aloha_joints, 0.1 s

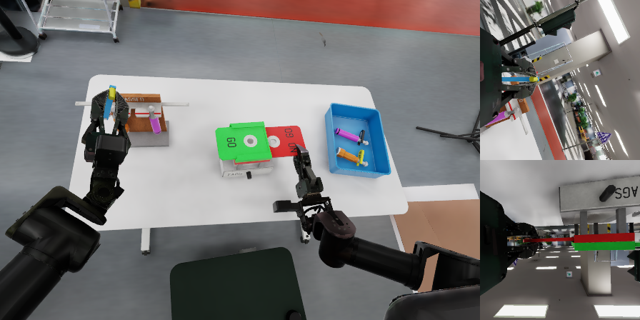R joints -12 -34 64 -93 35 51 -39, 499 -188 116, 100 0 0, 0 0 100, 8. L joints -16 71 -42 -107 40 -10 34, 586 343 316, 100 -6 0, -5 -92 -39, 14. Camera 176 188 850, 37 -21 -91, -16 -97 16
[-0.282, 1.236, -0.741, -1.864, 0.704, -0.169, 0.595, 0.15, -0.217, -0.589, 1.115, -1.630, 0.609, 0.889, -0.683, 0.09]

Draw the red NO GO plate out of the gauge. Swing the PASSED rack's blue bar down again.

[-0.323, 1.197, -0.786, -1.900, 0.547, -0.020, 0.652, 0.00, -0.205, -0.632, 1.092, -1.641, 0.589, 0.861, -0.694, 0.00]
